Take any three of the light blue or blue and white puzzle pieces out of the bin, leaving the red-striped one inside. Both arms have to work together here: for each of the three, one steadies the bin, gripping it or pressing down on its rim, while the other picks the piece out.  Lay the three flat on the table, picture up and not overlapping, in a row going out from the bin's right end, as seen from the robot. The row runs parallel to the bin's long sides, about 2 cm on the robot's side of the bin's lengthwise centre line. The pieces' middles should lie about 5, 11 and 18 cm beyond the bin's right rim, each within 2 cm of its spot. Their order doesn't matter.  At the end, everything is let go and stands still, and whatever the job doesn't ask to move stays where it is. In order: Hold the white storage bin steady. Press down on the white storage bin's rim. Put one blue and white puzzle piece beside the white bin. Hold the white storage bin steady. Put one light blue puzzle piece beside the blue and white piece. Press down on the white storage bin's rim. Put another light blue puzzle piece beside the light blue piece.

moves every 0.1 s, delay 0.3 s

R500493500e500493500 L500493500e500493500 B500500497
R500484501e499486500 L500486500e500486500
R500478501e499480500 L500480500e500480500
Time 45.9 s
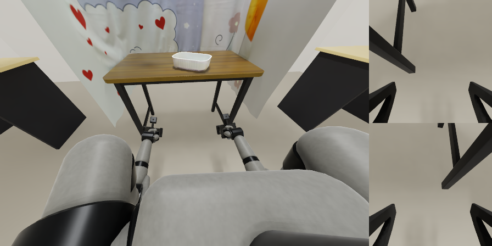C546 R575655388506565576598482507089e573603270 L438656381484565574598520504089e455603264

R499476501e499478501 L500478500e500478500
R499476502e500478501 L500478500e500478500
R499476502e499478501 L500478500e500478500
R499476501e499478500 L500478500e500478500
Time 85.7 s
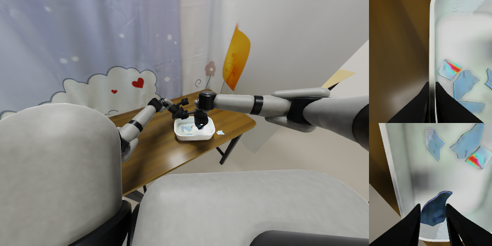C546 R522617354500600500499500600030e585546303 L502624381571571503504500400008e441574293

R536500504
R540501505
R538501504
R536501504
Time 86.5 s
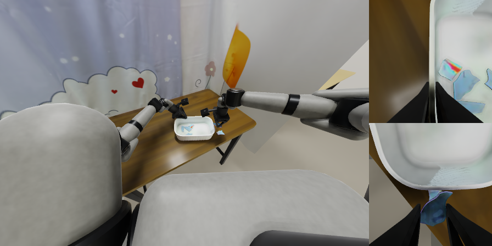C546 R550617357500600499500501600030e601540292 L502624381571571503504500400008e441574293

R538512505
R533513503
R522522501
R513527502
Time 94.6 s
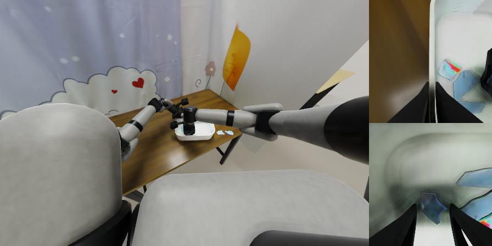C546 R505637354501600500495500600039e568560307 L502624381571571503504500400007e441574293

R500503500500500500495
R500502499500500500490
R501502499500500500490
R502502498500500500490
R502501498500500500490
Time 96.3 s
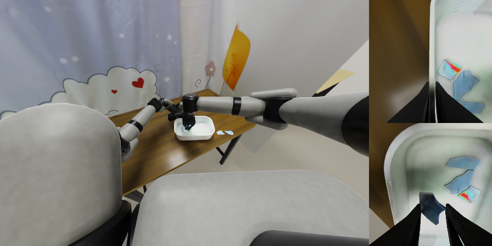C546 R504619355501600502493498600029e570549309 L502624381571571503504500400008e441574293

R501498496
R501497496
R501497498
R500498499
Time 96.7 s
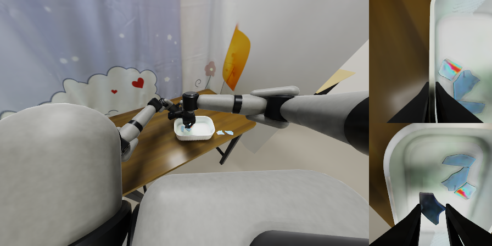C546 R504617356501600502493498600029e570547309 L502624381571571503504500400008e441574293

hold
hold
hold
hold
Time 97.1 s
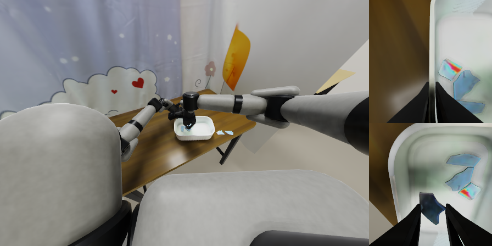C546 R505618354501600500494500600029e571547308 L502624381571571503504500400008e441574293

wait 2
R515499501
R530499501
R537500504
R538501504
R536500503
R538501504
R527502504
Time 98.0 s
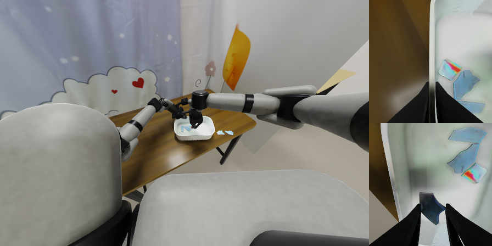C546 R515617355501600499495501600029e579545306 L502624381571571503504500400008e441574293

R526502502
R529500502
R538500504
R530502504
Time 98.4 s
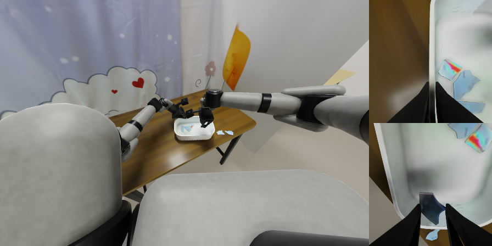C546 R528617356502600499496501600029e587543302 L502624381571571503504500400008e441574293

R526502502
R527501502
R538500503
R530501503
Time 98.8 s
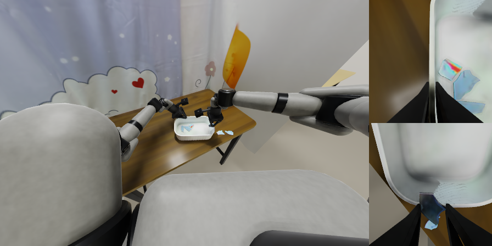C546 R540617357502600499496501600029e595541297 L502624381571571503504500400008e441574293

R526501502501501500500
R527501502
R538502503
R529502502
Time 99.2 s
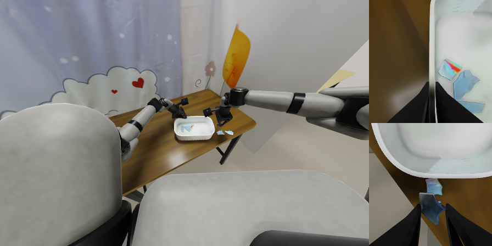C546 R552617358502600499496501600029e601539292 L502624381571571503504500400008e441574293

R528502502
R532502503
R541502504
R532503502
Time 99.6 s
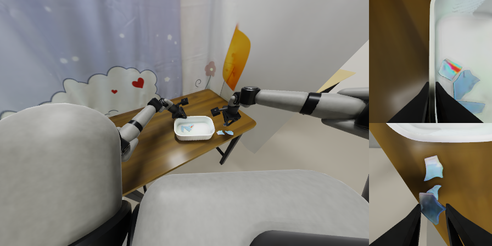C546 R562616358501600499496501600029e605536287 L502624381571571503504500400007e441574293

R527506502
R530509503
R537510503
R532521501
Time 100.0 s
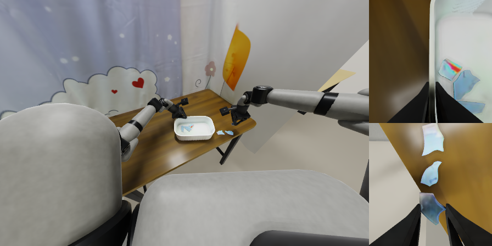C546 R575617360501600499495501600029e609534283 L502624381571571503504500400007e441574293

R519529501
R510530499
R502526501
R500520503
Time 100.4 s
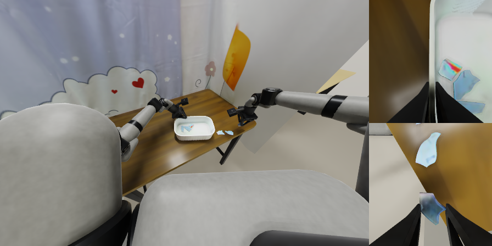C546 R587621361501600499496501600029e611536281 L502624381571571503504500400007e441574293

R499517504
R499514504
R500513503
R499509503
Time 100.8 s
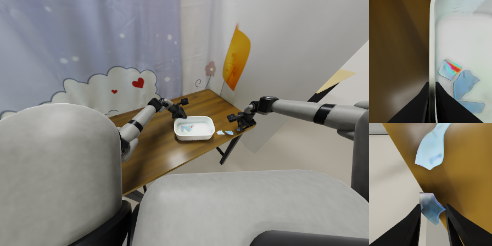C546 R589631360500600498496502600029e610541282 L502624381571571503504500400007e441574293

R500507503
R500507503
R500508503
R499507503
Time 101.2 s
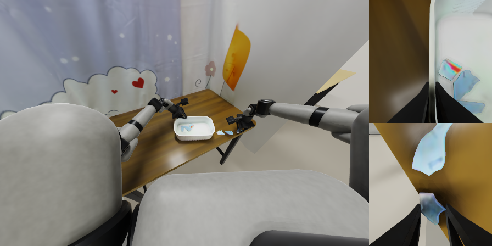C546 R588635360500600498496502600029e610543283 L502624381571571503504500400007e441574293

R499506503
R500505503
R500504503
R500503503
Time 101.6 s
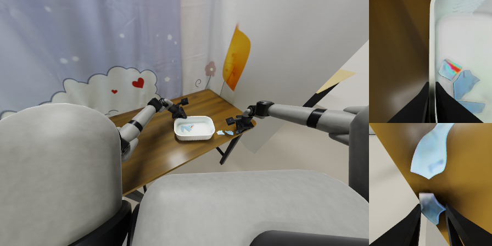C546 R588637360500600498496502600029e609544283 L502624381571571503504500400007e441574293

R500502504
R500502504
R500501503
R500502502
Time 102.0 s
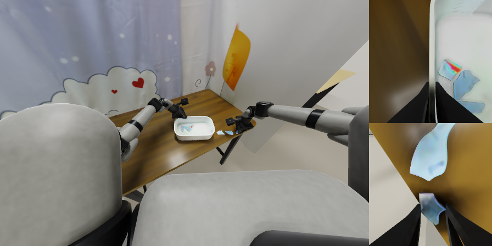C546 R588638360500600498496502600029e609545283 L502624381571571503504500400007e441574293

hold
hold
hold
hold
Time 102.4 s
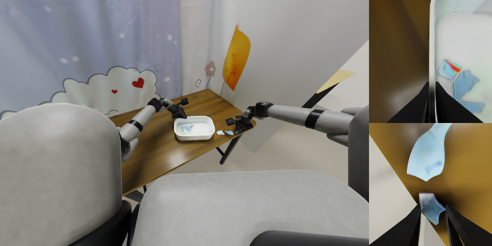C546 R588638361500600499496501600029e609545283 L502624381571571503504500400007e441574293

R500499500500500500514 L500499500500500500520
R500499500500500500513 L500499500500500500521
R500499500500500500509 L500499500500500500514
hold
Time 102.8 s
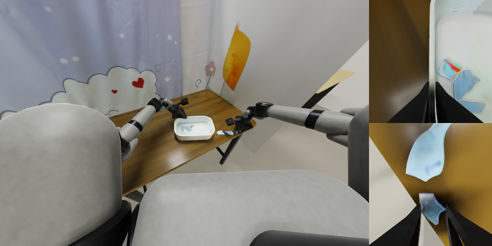C546 R589638361501600499495501600029e609545283 L502624381571571503504500400007e441574293

hold
hold
hold
R500484500 L500492500
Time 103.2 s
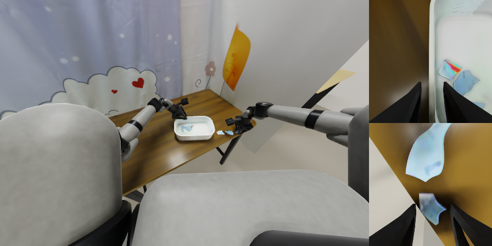C546 R588638361501600500495501600041e609545283 L502624381571571503504500400027e441574293

R500469500 L501485500
R500472501 L501487500
R507463500500501503500 L498481500
R508455495498502506500 L496475499
R517448496498502510500 L492467500
R523446502500501514500 L490466501
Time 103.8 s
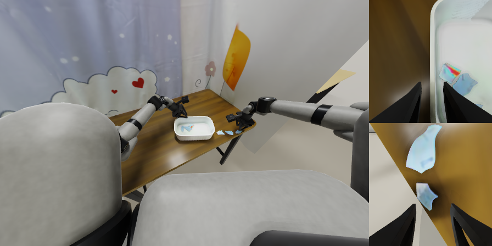C546 R588630362500600501494499600041e610540282 L503620381571571503504501400027e440573293

R524460497499502515500 L489474500
R525471493498503513500 L490479501
R513487492497501507500 L494488500
R504497494497500503500 L497494500
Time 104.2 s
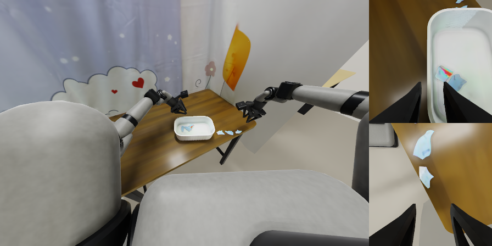C546 R593611363483599502495497600041e614532277 L501610380571571502503500400027e437569293

R499500496 L498497500
R498499497 L499498499
R497498498 L499497500
R497497498 L499498500
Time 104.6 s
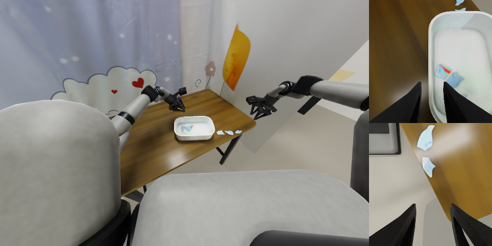C546 R599606362476597501497499600041e615530274 L499606381570571502503500400027e436568293

R498498499
R499498499
hold
hold
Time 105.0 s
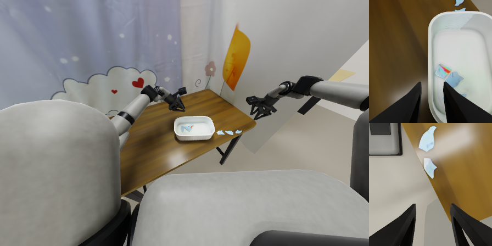C546 R598606361475597499497500600041e615530274 L499606380570571502503500400027e436567292

hold
hold
hold
hold
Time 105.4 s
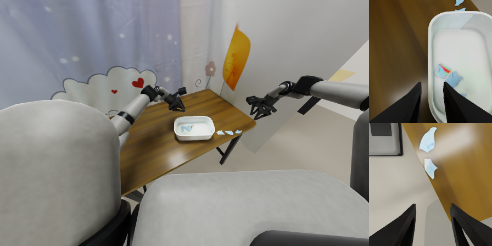C546 R598606361474597499497500600041e615530274 L499606380570571502503500400027e435567292

hold
hold
hold
hold
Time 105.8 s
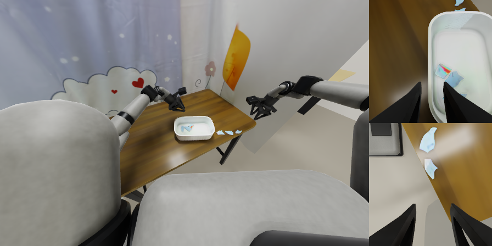C546 R598606361474597499497500600041e615530274 L499606380570571502503500400027e435567292

hold
hold
hold
hold
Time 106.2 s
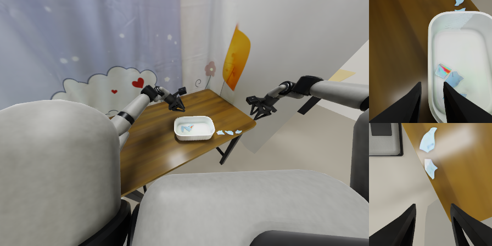C546 R598606361474597499497500600041e615530274 L499606380570571502503500400027e435567292

done
